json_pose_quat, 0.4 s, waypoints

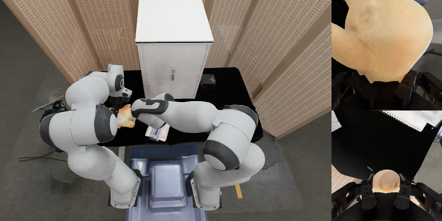R 362 187 207, 18 58 -79, -96 -7 -27, 50. L 337 316 201, -55 7 -83, -83 3 55, 61. Camera -146 19 1122, 51 -1 -86, 2 -100 2
{"right": {"position": [0.362, 0.187, 0.207], "rotation": [0.296, -0.721, 0.614, 0.128], "gripper": 0.050}, "left": {"position": [0.337, 0.316, 0.201], "rotation": [0.182, 0.658, -0.696, -0.224], "gripper": 0.061}}

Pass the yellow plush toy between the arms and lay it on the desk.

{"right": {"rotation": [0.296, -0.722, 0.612, 0.128], "gripper": 0.010}, "left": {"position": [0.340, 0.318, 0.200], "rotation": [0.177, 0.661, -0.693, -0.224], "gripper": 0.020}}
